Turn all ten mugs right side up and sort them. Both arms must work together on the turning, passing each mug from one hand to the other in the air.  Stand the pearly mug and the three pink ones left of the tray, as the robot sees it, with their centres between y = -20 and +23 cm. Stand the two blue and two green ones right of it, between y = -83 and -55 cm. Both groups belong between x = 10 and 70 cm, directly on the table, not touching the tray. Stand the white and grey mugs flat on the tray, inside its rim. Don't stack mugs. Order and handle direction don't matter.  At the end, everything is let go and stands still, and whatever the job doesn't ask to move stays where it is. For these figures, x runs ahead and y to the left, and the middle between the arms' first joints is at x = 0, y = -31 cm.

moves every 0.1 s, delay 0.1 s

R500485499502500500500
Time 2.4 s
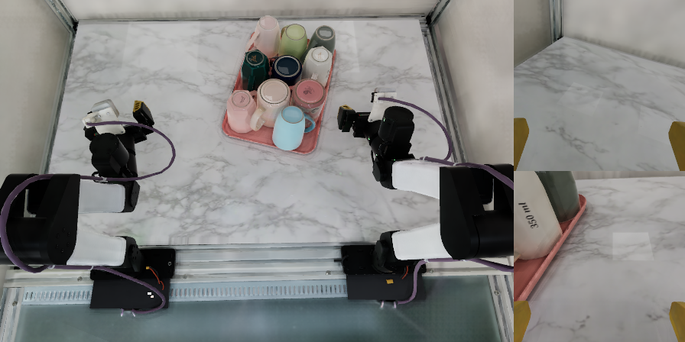C572 R570684354492544589600504507093 L414672346473518595595487530093

R500469498503500500500
R499449498501499499493
R497432500500498499493
R482431512493489495492
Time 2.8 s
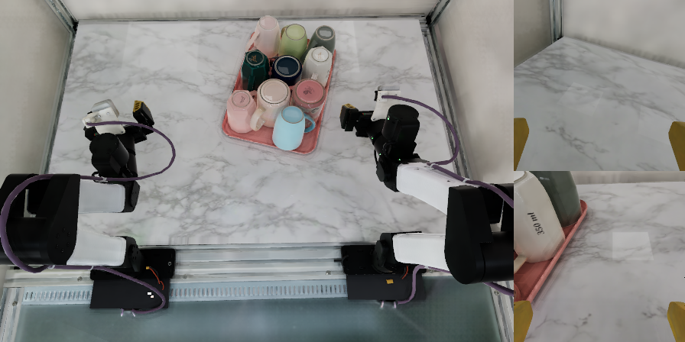C572 R570676353492544590600505507088 L414672346473518595595487530093

R469442519485481490500
R445457521479469485500
R427469518476460481500
R417484507475454480500
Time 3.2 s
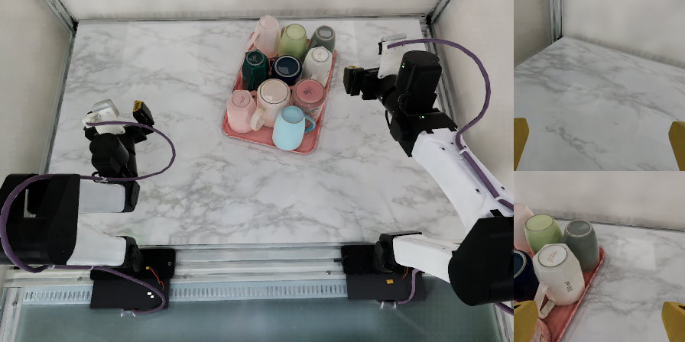C572 R561650364482548586597497522083 L414672346473518595595487530093

R415491499476451480500
R416499486477449482500
R417503478479448484500
R418512466481448487500
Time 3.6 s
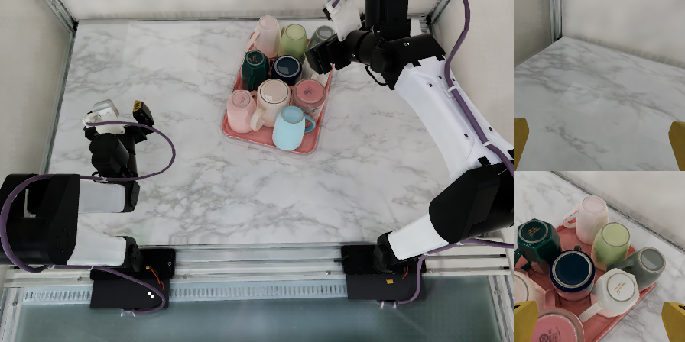C572 R534642370459567562576487564083 L414672346473518595595487530093

R420518458482448489500
R423537452483450491500
R424550451485451494500
R438557453486460496500
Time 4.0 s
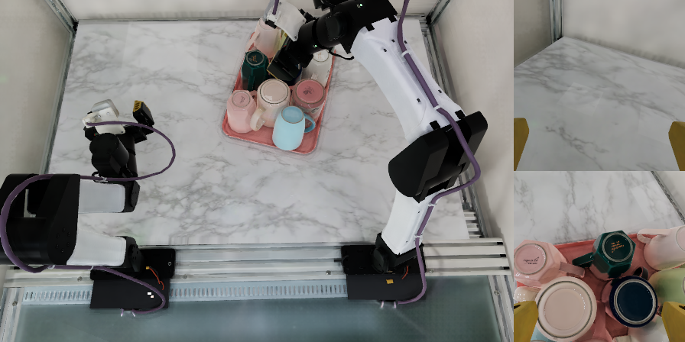C572 R509647364446579529536491593083 L414672346473518595595487530093

R450552460489469498500
R470531472493480500500
R484514481495488502500
R493506488496493502500
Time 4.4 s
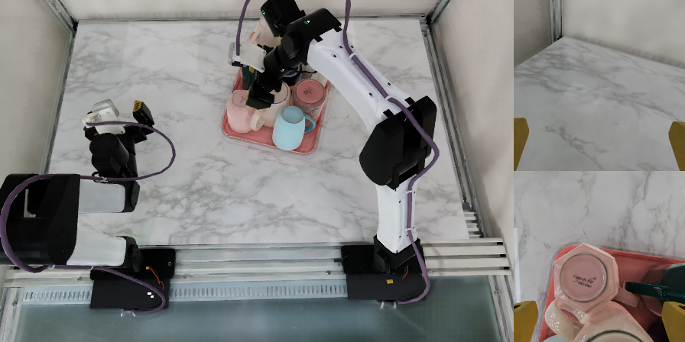C572 R495662354445583506509499600083 L414672346473518595595487530093

R495506490495495502500
R496506490495495501500
R496506490495496502500
R496506490495496501500
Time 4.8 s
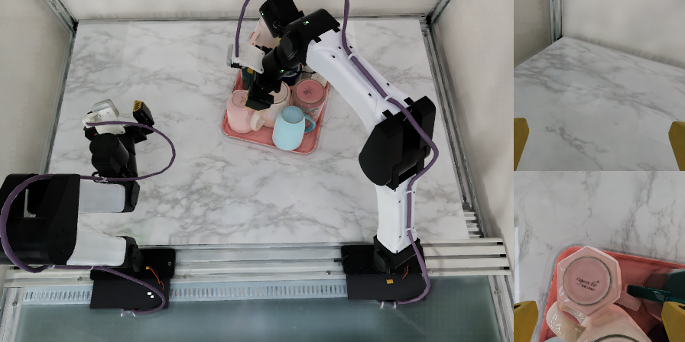C572 R494662354445583505507498600083 L414672346473518595595487530093

R496506491495496501500
R497507491495497501500
R498505493496497500500
R498501495
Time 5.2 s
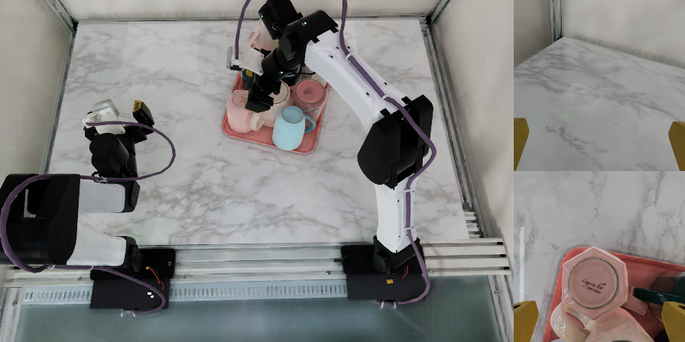C572 R494664352444583501504501600083 L414672346473518595595487530093

R499499497
R499497500
R498496501
R498496502
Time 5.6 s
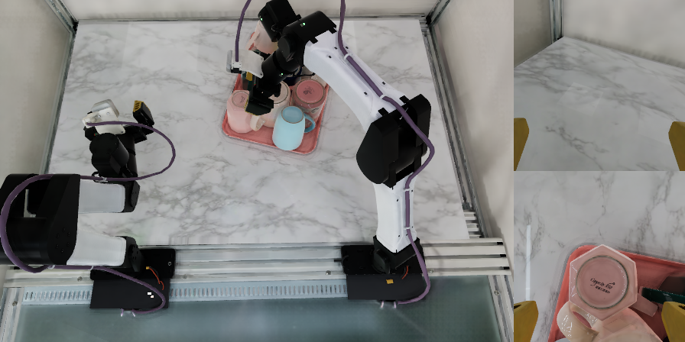C572 R494665351444583498503504600083 L414672346473518595595487530093

R499497502
R499498502
hold
hold
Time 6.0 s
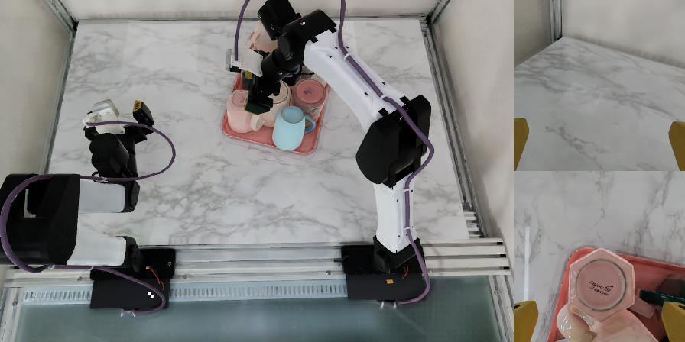C572 R493664351444583499503503600083 L414672346473518595595487530093

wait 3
R496508503502501501500
R491516506503501502500
R486530506503501502500
R483539505502501501500
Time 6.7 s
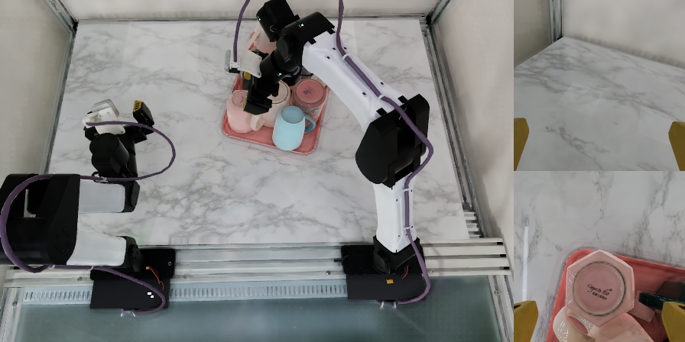C572 R492666351443583499502502600083 L414672346473518595595487530093

R486538503501502501500
R490535502500502500500
R495522503500503500500
R497511506501503500500
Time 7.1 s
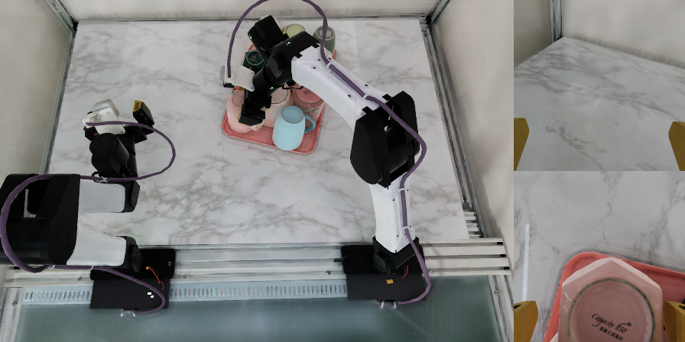C572 R489677350444583497500504600083 L414672346473518595595487530093

R498507505501503500500
R499506504501503500500
R499506504501503500500
R499506504501503500500
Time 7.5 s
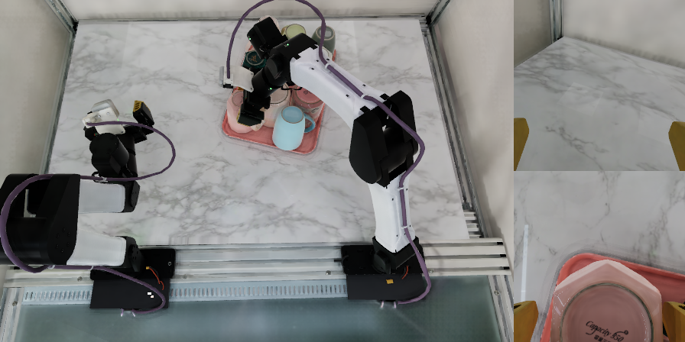C572 R488678350444583498501503600083 L414672346473518595595487530093

R500505503
R501504502
R501502502
R502502501
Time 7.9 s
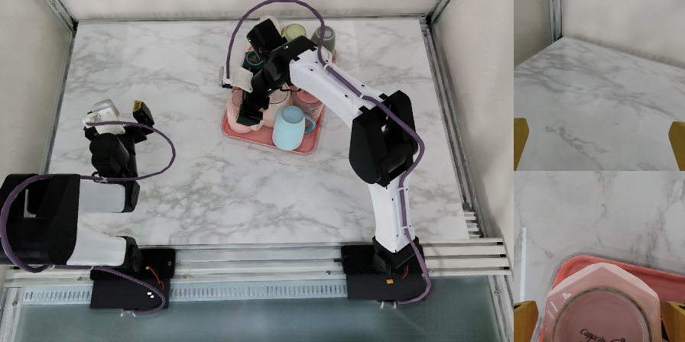C572 R487679351443582499502503600083 L414672346473518595595487530093

R502501500
hold
R502500499
R502499499
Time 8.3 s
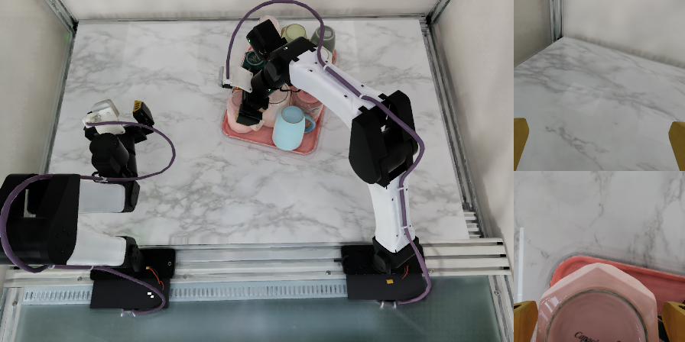C572 R487679351443582500503502600083 L414672346473518595595487530093

R502499498
R502499499
R502499499
R502499498
R502500499499500499460 L501498501501501499486
R502500499499500499460 L503495502502501498486
R502500497499500500460 L508487504505504493478
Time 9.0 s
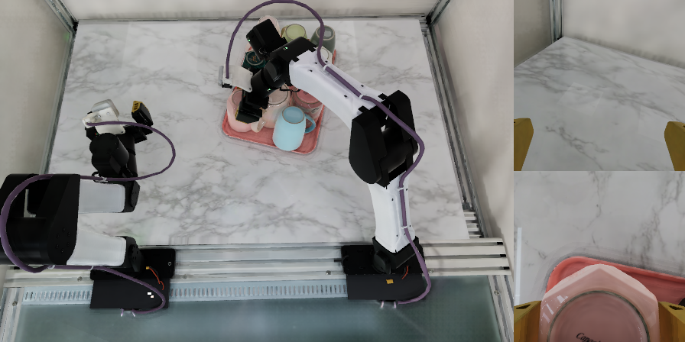C572 R487679352443582501503501600072 L414672346473518595595487530084

R502499497499500500460 L514479507508507489486
R502500497499500500460 L523466510512511482479
R502500498 L530453513516515477485
R502493496498500499490 L536446513517519472478
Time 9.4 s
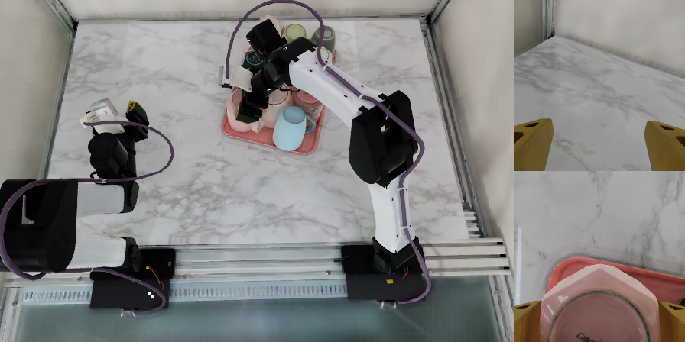C572 R487679352443582501503501600072 L416669347478515596594476525056

R502485494 L540445512516521470486
R501462490497500498490 L542447507513524470492
R500438488497500498490 L543448504512525470500
R493416491498503502490 L543447499510526470500
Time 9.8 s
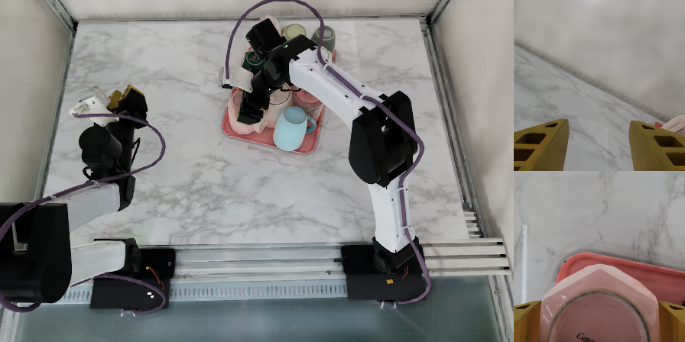C572 R488676349446584497503505600072 L425654350497503600586449504039

R488407496499507507490 L543447495509527471500
R486414500494516515490 L542445490507528472500
R485425503488524521490 L542444486506528473500
R488435504479530526490 L541444482504529474500
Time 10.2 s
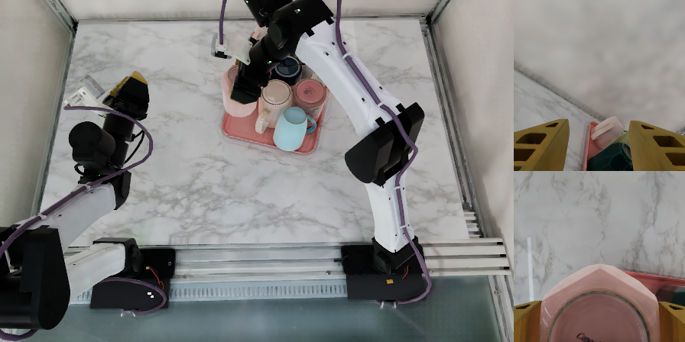C572 R487651349442582502513506599072 L435640349518491598567428481038

R489429507476533531490 L541446479503530475500
R492417508476534536490 L539448475501530477500
R496406510477534538490 L538450471499530478500
R498397508478531540490 L539451471497530479500
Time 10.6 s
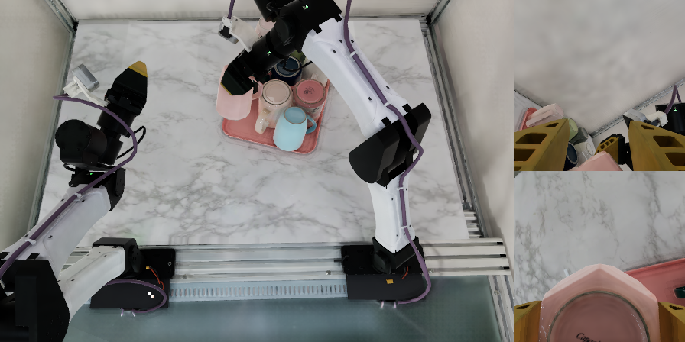C572 R487646349434575500544538581072 L445626344539481590541416465038

R496392506479528542490 L539452472496529481500
R498396500477524541490 L542457476494528483500
R500399496476521541490 L544460478493527485500
R503402494476517539490 L541463480494523488500
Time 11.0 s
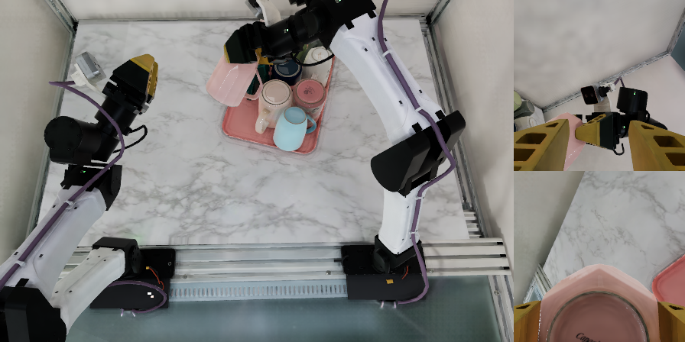C572 R490631351420560507556570544072 L456613338557474578514409460038

R506403492476515538490 L536465481496520491500
R506412493481511534490 L527474486497514494500
R506424494485507530490 L520481490498510496500
R502437495494502524490 L513488494499506498500
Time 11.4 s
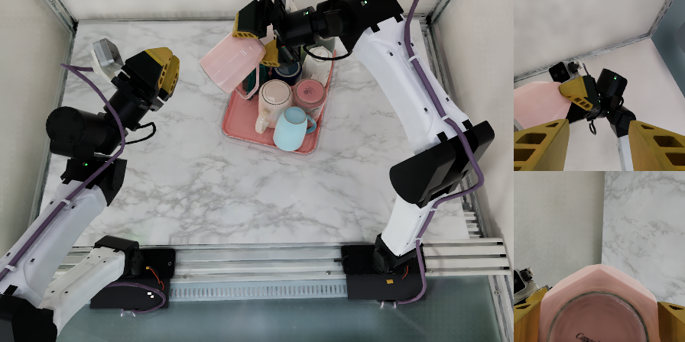C572 R493621351411546509546589501072 L467605334568472568498407463038

R499447498501499519490 L508491497499504499500
R498450497508497516490 L505492498
R497449496512496514490 L504491498
R498450496515495514490 L503491498
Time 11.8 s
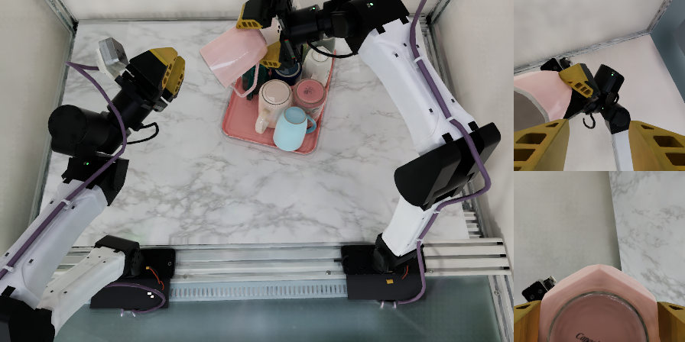C572 R494620351409541509540590484072 L469605333569472567496407465038

R498449496516495513490 L503491498
R498449496516495513490 L503490498
R498449496516495513490 L503492498
R498451496516495513490 L502496498
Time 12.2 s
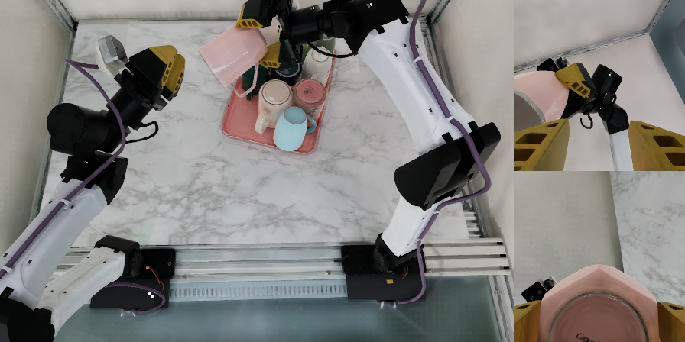C572 R494619351409540508538591484072 L469603333570471566496407464038

R498454497516496511490
R498463498514497509490
R497475502511498506490
R497488505507500503490
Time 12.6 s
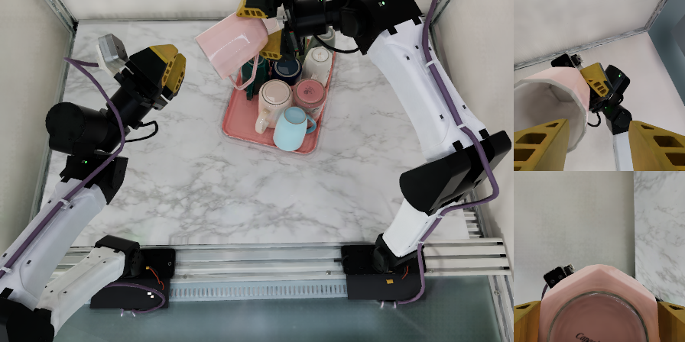C572 R494609349405531508530595493072 L469603332570471565496407464038

R498498507504501501490
R499504506
R499506505
R500507504
